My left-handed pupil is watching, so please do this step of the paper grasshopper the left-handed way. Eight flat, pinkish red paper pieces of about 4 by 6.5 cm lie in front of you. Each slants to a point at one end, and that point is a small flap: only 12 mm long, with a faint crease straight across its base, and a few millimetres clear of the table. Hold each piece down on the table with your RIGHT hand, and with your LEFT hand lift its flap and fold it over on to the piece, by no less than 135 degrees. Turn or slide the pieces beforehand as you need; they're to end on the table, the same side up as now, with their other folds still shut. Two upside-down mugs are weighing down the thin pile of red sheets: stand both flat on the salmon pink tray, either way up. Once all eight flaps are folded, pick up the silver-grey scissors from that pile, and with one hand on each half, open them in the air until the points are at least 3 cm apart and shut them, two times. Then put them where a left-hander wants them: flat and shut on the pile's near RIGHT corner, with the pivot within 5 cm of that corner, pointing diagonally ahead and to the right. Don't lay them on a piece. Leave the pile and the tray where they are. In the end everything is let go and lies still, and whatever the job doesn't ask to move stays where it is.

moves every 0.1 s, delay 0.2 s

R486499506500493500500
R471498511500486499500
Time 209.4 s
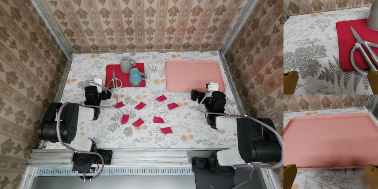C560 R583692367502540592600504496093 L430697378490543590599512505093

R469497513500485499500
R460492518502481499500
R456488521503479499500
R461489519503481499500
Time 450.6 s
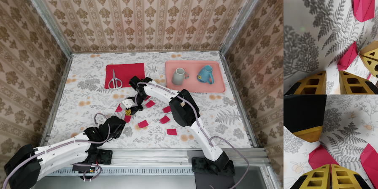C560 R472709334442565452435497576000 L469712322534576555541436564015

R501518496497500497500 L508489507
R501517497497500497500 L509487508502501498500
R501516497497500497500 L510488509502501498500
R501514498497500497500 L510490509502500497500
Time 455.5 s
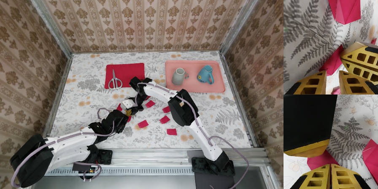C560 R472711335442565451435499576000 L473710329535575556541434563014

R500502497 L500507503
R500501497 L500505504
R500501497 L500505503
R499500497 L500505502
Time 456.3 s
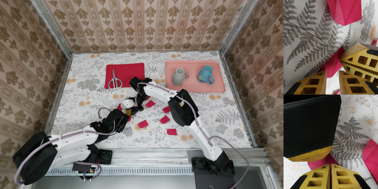C560 R472712335442566451435499576000 L473711330536575555541434563014

R499484499 L498505499
R500479500 L497505497
R499476501 L496506496
R499473503 L496505495
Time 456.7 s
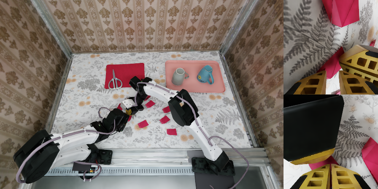C560 R473711336444567452435500576000 L473711331536574557540433562014

R497473504499500504500 L496498496
R496474504500500506500 L496492496
R495474504501500507500 L496491496498500502500
R494475505501500508500 L497489493
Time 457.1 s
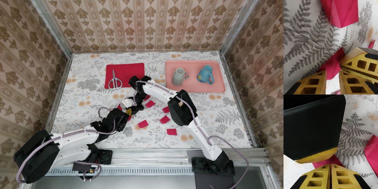C560 R474711335447569450435505576000 L473711331536574557540433563014

R494474505501500508500 L500486493
R494474505502500508500 L501484493
R493475506502500508500 L502484494
R493476506502500508500 L502484494
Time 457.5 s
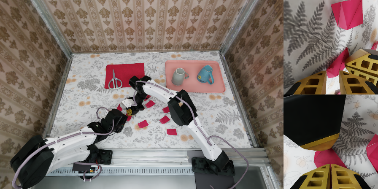C560 R474711335448569450435507576000 L471710329534576555541435564014

R494478505502500507500 L502484495
R496483502501500505500 L502483496
R498487501501500503500 L502484499
R498488501502500503500 L503486500501498498500
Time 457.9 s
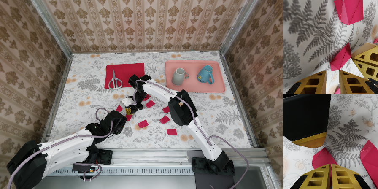C560 R473708335445567450435504576000 L470709326534577554543436564014

R499489502 L504487502501498498500
R500492502 L505486502501498497500
L505485503502499497500
R501505500 L506485503502499497500
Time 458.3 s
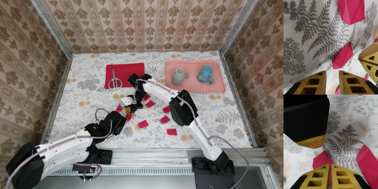C560 R472705335443566450434501576000 L470709325534578553543437564014

R501507500 L505488503502499497500
R501507500 L502494501
R501506501
R501505501
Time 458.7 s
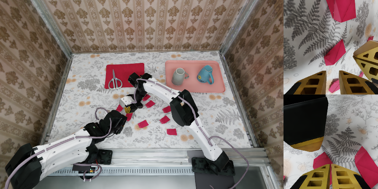C560 R472703335443566450434500576000 L471706326535576555541435563014

R500505501
R500504501
R500503501
R500503501
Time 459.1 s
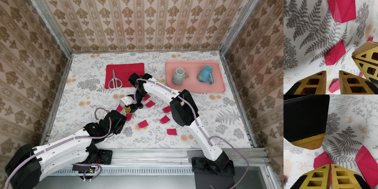C560 R472704335443566450435501576000 L471706326535576555541435564014

R500503500
R497498506499507499500 L493493505
R493494511499513499500 L484487510500502500500
R488492520500519499500 L473488516500504500500
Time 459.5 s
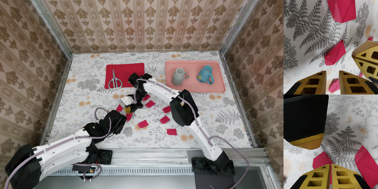C560 R472704336443566451435500576000 L471705326535576555541435564014

R482485529502523501500 L468494516499507501500
R483482527504518502500 L480503505497511502500
R481485529503519501500 L486505501497514501500
R481489531502520500500 L488503504498516499500
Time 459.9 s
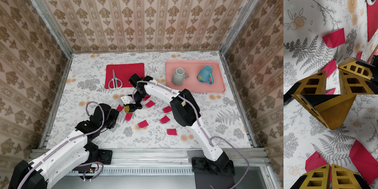C560 R470706339438566458446503584000 L459701334530574560535433566014

R485491525502517500500 L489501505499512499500
R484492526502518500500 L495504504500513499500
R484493526502518500500 L501509501500515498500
R484492525503517500500 L499510502500512498500
